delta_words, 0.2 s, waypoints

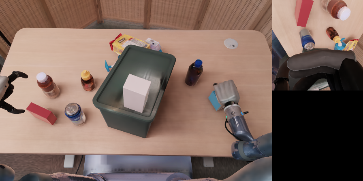R 384 803 414, 21 96 17, -40 -8 91, 69, tips -31 83 123, -47 143 133, -46 75 91, -54 66 71, -70 67 55. L -372 594 316, 47 83 30, 1 -35 94, 100, tips -2 66 138, 8 157 138, 18 75 88, 38 80 89, 57 85 83. Camera 860, 0 87 48, 100 0 0

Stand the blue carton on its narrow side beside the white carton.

R left 8 up 45 near 2 tipnear 4 ccw 4 tipleft 10 close 45t500500500
